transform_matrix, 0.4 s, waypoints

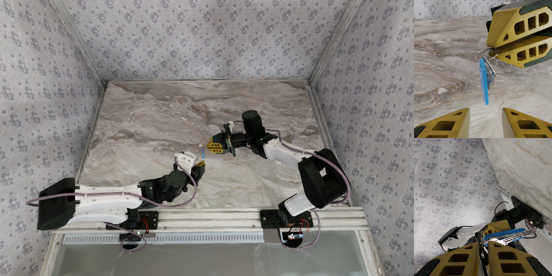R 236 -8 180, -10 97 -22, -39 -24 -89, 5. L 184 37 153, 78 -55 -30, -52 -84 17, 24. Camera -177 0 947, 51 0 -86, -1 -100 -1
right matrix: 0.917 -0.387 -0.099 0.236 0.002 -0.243 0.970 -0.008 -0.399 -0.889 -0.222 0.180; gripper: 0.005
left matrix: 0.350 -0.522 0.778 0.184 -0.024 -0.835 -0.549 0.037 0.937 0.173 -0.305 0.153; gripper: 0.024

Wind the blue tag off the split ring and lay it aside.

right matrix: 0.917 -0.386 -0.099 0.236 0.003 -0.243 0.970 -0.008 -0.398 -0.890 -0.222 0.180; gripper: 0.000
left matrix: 0.336 -0.458 0.823 0.195 0.055 -0.863 -0.502 0.028 0.940 0.214 -0.265 0.149; gripper: 0.025
